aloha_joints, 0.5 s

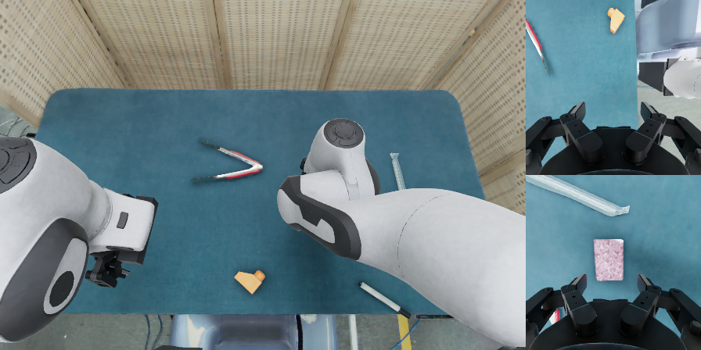R joints 7 18 6 -131 -3 149 38, 519 -127 72, -1 0 -100, -93 -38 0, 78. L joints -1 -40 -1 -155 0 112 45, 318 240 290, -6 1 -100, -100 3 6, 85. Camera 248 2 856, 37 1 -93, 6 -100 2
[-0.019, -0.691, -0.014, -2.697, 0.002, 1.947, 0.787, 1.00, 0.115, 0.322, 0.112, -2.280, -0.055, 2.595, 0.665, 0.92]

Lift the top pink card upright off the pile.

[-0.019, -0.691, -0.014, -2.697, 0.002, 1.947, 0.787, 1.00, 0.126, 0.386, 0.101, -2.264, -0.083, 2.646, 0.676, 0.92]
